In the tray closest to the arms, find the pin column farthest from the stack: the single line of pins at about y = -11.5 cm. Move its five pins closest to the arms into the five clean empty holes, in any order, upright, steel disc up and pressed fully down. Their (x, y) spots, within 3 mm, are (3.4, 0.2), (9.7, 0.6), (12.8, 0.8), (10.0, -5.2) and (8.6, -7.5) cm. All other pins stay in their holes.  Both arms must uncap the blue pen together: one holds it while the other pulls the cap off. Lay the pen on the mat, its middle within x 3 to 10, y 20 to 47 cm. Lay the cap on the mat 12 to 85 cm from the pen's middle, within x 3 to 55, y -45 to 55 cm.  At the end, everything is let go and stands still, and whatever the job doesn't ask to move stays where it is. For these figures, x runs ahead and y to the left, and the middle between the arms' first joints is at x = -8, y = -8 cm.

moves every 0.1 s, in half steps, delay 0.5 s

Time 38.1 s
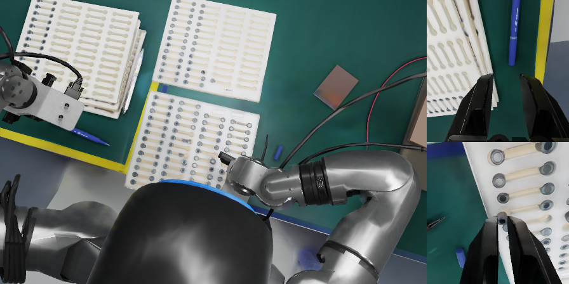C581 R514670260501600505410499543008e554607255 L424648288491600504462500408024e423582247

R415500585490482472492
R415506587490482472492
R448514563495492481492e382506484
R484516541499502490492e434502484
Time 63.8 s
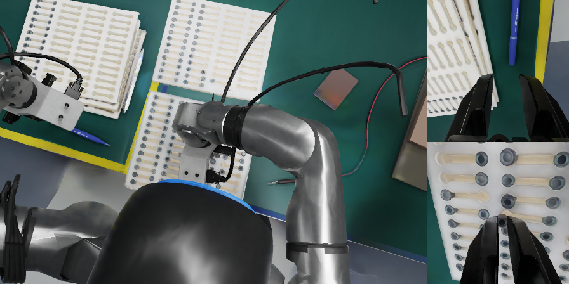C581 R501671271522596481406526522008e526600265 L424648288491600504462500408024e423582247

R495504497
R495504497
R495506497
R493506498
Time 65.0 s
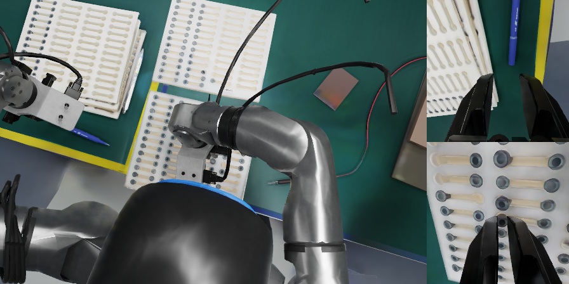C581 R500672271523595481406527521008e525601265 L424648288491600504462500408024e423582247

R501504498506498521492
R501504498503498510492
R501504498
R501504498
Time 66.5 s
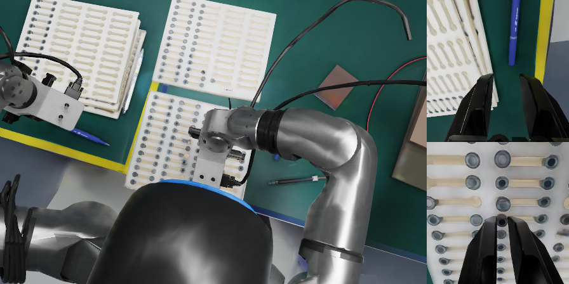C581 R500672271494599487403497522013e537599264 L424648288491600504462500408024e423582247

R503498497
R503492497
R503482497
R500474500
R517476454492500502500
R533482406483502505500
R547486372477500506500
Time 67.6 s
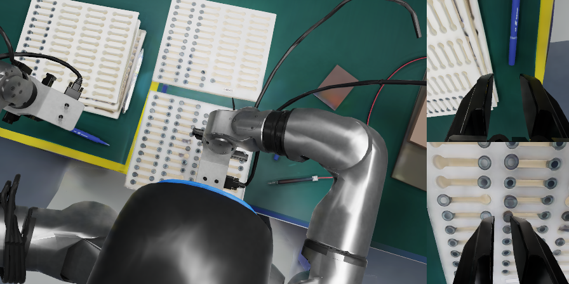C581 R503669268496599486403499523014e540596263 L424648288491600504462500408024e423582247

R498510501
R498506499
R498502494
R500500494
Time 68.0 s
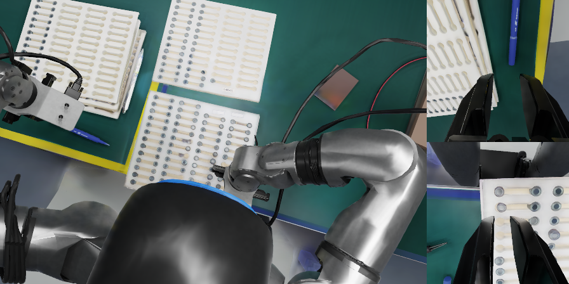C581 R510668249493596474403499524014e550595259 L424648288491600504462500408024e423582247

R498500494
R498500494
R499500496
hold
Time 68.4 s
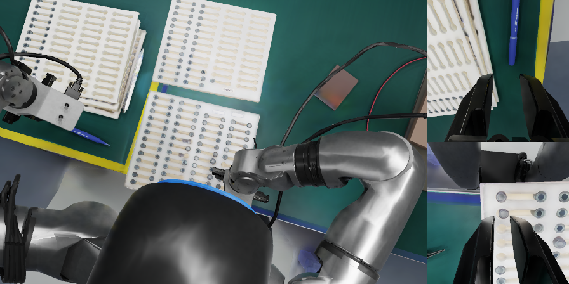C581 R510670249493596474403499524014e550597259 L424648288491600504462500408024e423582247

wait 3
R499506498
R500510500
R501514502
R502514506
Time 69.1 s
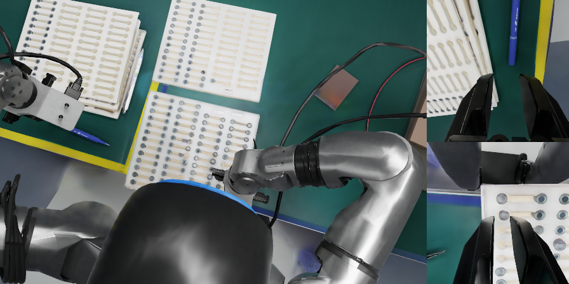C581 R510670249493596474403499523014e550597259 L424648288491600504462500408024e423582247

R501510504
R501504504
R501504504
R501504504
R501504504
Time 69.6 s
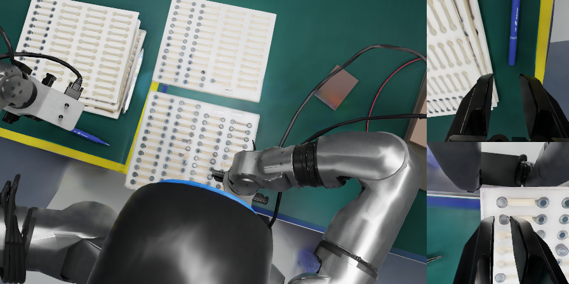C581 R510671248493596473403499522014e550599259 L424648288491600504462500408024e423582247

R501504502
R501504502
R501504504
R501502502501502498486
R501502502501502498486
R501502502502502499493
R501502502500502500493
R501502504500502500493
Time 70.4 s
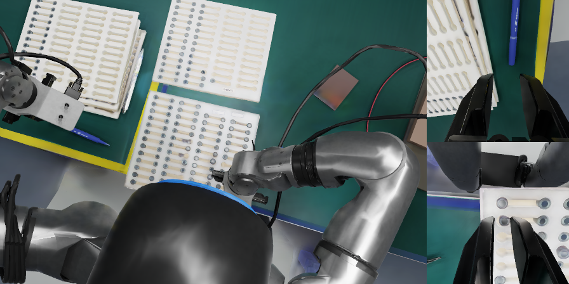C581 R510672248493596473402499522014e549599259 L424648288491600504462500408024e423582247

hold
R501502504
hold
hold
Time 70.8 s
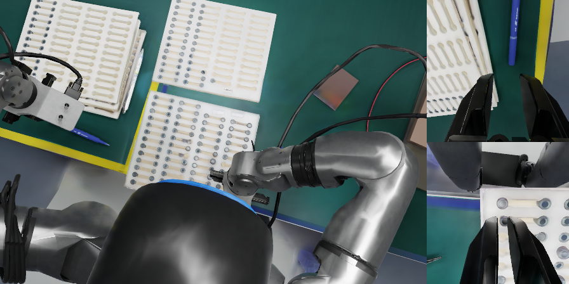C581 R510672248493596474402499522008e549599259 L424648288491600504462500408024e423582247

hold
R501498504
R501494504
R501488504
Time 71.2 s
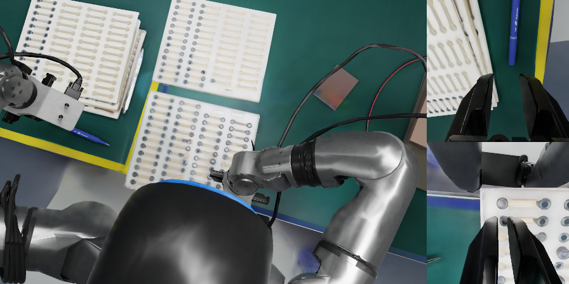C581 R510672248493596473402499521008e549599259 L424648288491600504462500408024e423582247

R501482504
R499478502
R498474501
R484476535502502516492
R471478572506502531492
R462488597509502543492
R459498602512500544492
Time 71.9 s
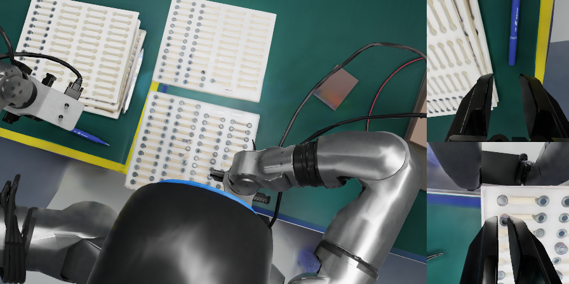C581 R510670248493596474402499521008e550598259 L424648288491600504462500408024e423582247

R475510571508500531492
R492514539506500515492e501528498
R502512516
R501506512
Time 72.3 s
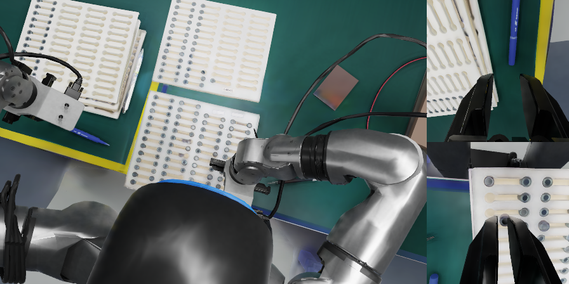C581 R507667255483595475403488523008e551596258 L424648288491600504462500408024e423582247

R501500512
R498498509
R498496507
R496496507
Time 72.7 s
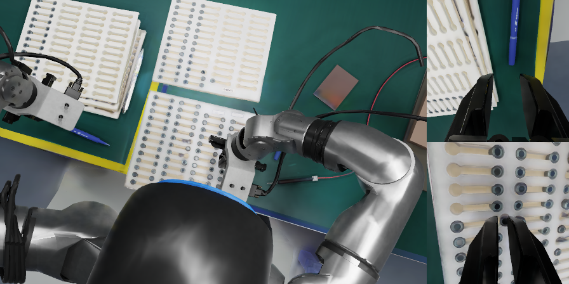C581 R504670264468592478406472522008e552601258 L424648288491600504462500408024e423582247

R496496507
R498498507
R499498504
hold
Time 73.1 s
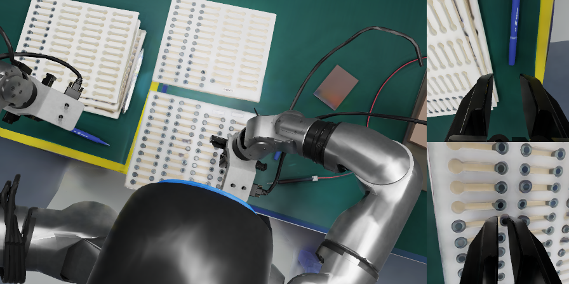C581 R504670265468592479406472521008e552602258 L424648288491600504462500408024e423582247

hold
hold
hold
R499504498
R501508498
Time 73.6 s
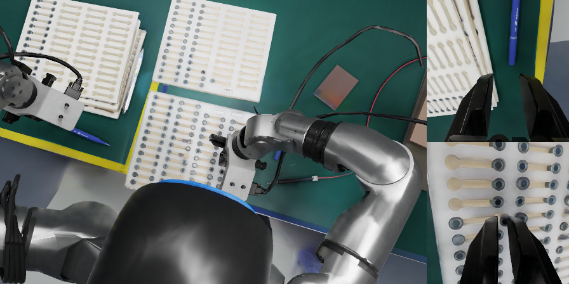C581 R504670265467592480407472522008e552602258 L424648288491600504462500408024e423582247

R503508497
R505508495
R505506497
R507506496
R509506496
R509506496
R509504496
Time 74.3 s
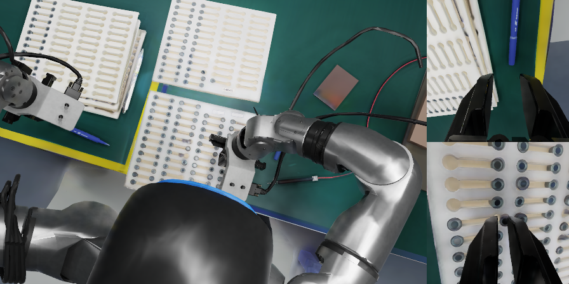C581 R504671265467592480407471522008e552602258 L424648288491600504462500408024e423582247

R509504496
R509504496
R510506497
R507506496
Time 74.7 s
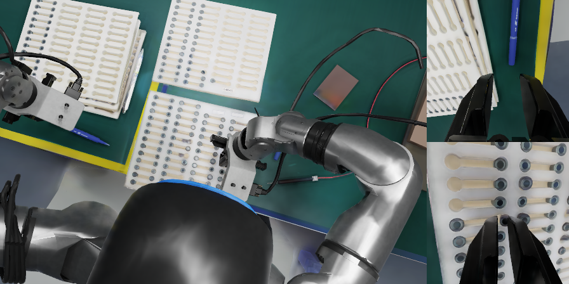C581 R504671265467592480407471522008e552603257 L424648288491600504462500408024e423582247

R507508496498500494492
R505508497497500488492
R503508497495500483492
R503506497493502475492
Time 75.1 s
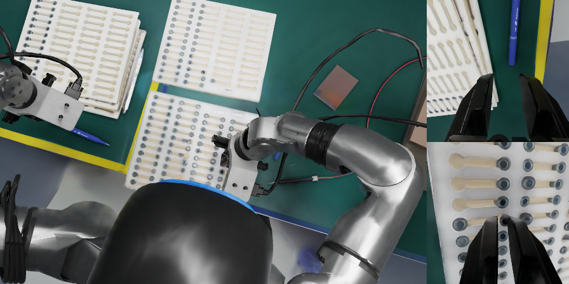C581 R505671265466592480407470522008e553603257 L424648288491600504462500408024e423582247

R501504496490504470492
R501504496489504466492
R501504498488504464492
R501504498491504475492
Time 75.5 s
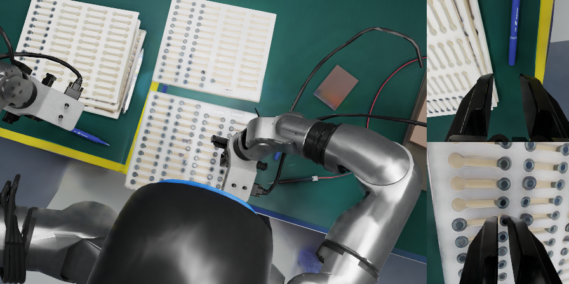C581 R505672265469593480406473521008e552603258 L424648288491600504462500408024e423582247

R501504498495506489492
R501504496
R501504496
R501504496
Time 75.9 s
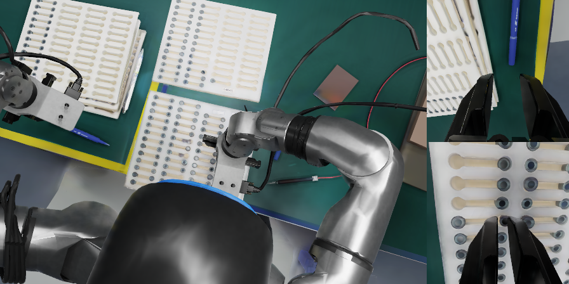C581 R504672265486596477402491520008e546602261 L424648288491600504462500408024e423582247

R501504496
R501504496
R501504496
R501504496498502499514
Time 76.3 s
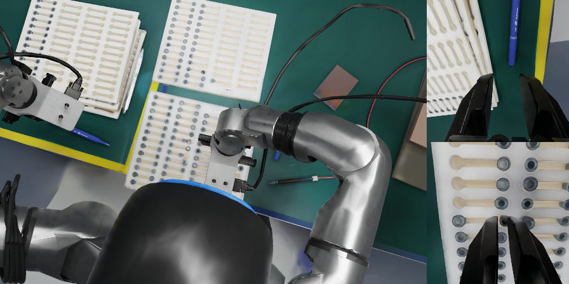C581 R504672265493596475402498521008e543602262 L424648288491600504462500408024e423582247

R501504498498502499506
R501504496
R501504496
R501504496
R501504498
R501504498
R501498496
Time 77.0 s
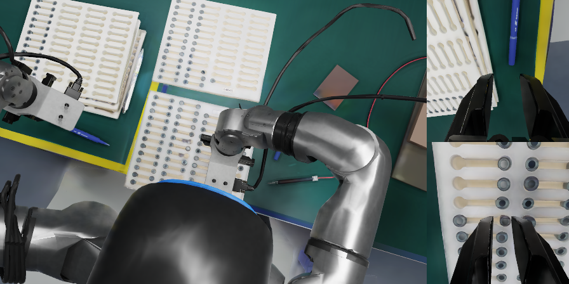C581 R505672265493596475402499522015e542602262 L424648288491600504462500408024e423582247

R501490496
R501482496
R502474499
R510478458492500502500
R519484416486500504500
R526488386481500505500
R525490377478498504500
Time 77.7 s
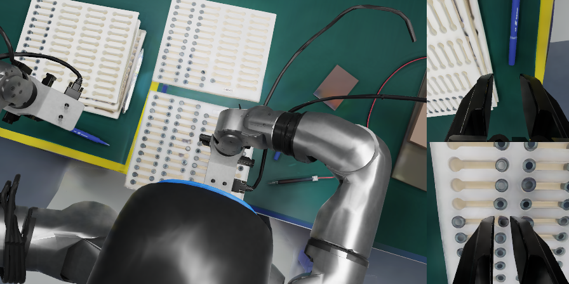C581 R504671265493596474403499522014e543601262 L424648288491600504462500408024e423582247

R517504417484498502500e530518482
R510516458492498500500e514526490
R504518491
R503512503
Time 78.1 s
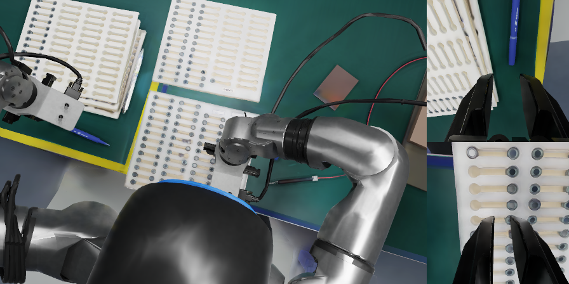C581 R507668257491595470403498523014e547599261 L424648288491600504462500408024e423582247

R502508499
R503506497
R503504497
R503502497
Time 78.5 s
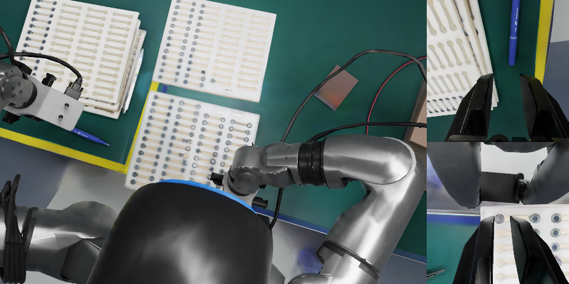C581 R509668244489592462403498524014e552600258 L424648288491600504462500408024e423582247

R503502497
R503502495
R503502497
hold
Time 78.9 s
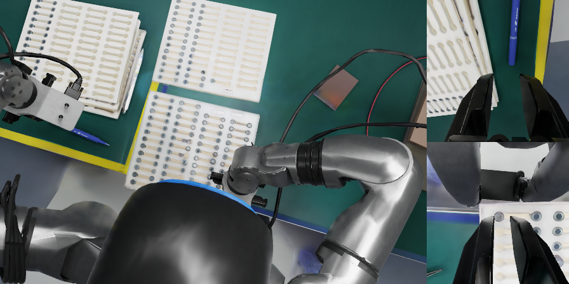C581 R509669245489592463403498524014e552601258 L424648288491600504462500408024e423582247

hold
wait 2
R500504500
R500508500
R501510502
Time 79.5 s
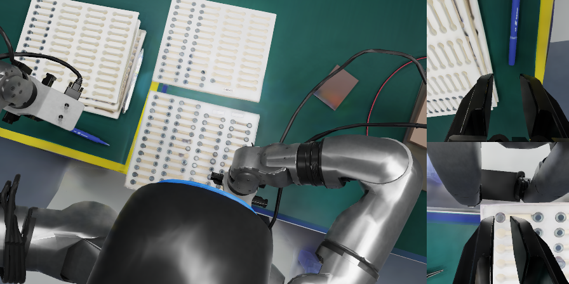C581 R509670245490592463403499523014e552601258 L424648288491600504462500408024e423582247

R501510502
R501510502
R501510502
R501506502
R501506502
R501504502
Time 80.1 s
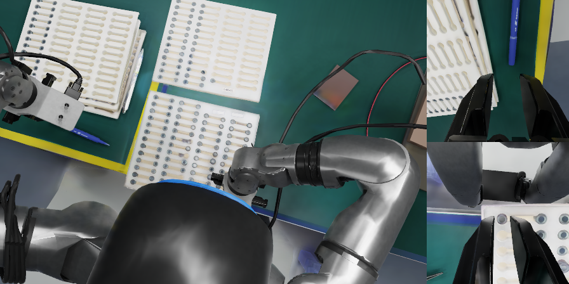C581 R509671244490592462403499523014e551602258 L424648288491600504462500408024e423582247

R501504502
R500504500
R501504502
R501504502
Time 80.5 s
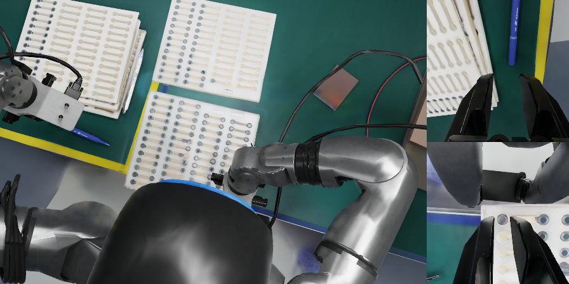C581 R509672244490592462402499522014e551603258 L424648288491600504462500408024e423582247

R501504502
R501504502502502499486
R501504502502502499486
R501504502502502499492
R500504500502502499493
R501504502502502499493
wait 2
